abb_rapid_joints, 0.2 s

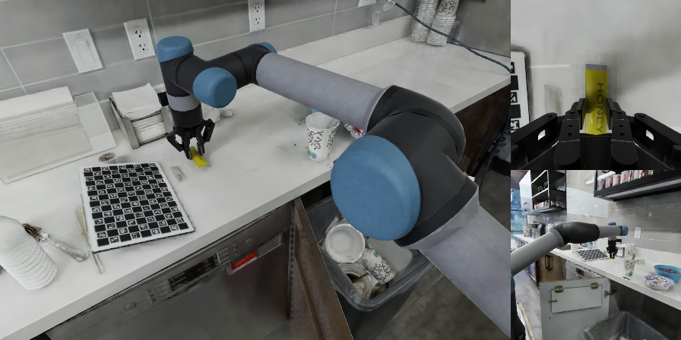R joints -167 -25 23 -93 -92 14, 846 328 42, 9 -1 -100, -2 -100 0, 25. Camera 179 514 524, 67 -38 -64, -52 -85 -5
MoveAbsJ [-166.9,-25.0,22.9,-93.2,-91.5,14.1], vmax, fine, tool0;
g_MoveTo 25.3;

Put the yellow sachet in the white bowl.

MoveAbsJ [-166.9,-25.4,22.4,-92.8,-91.3,13.8], vmax, fine, tool0;
g_MoveTo 25.1;
